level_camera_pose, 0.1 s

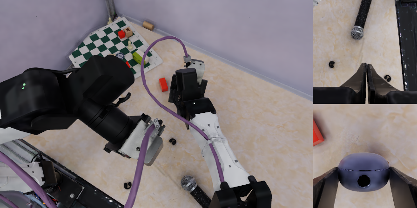R 113 683 334, 13 72 69, 98 1 -19, 65. L -14 437 69, 71 54 -45, -54 -1 -84, 0. Camera 753, 1 92 40, 100 -1 0
R528671333513572569598501481065 L497609267571554455446499416000

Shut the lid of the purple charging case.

R530675332514574566598499480023
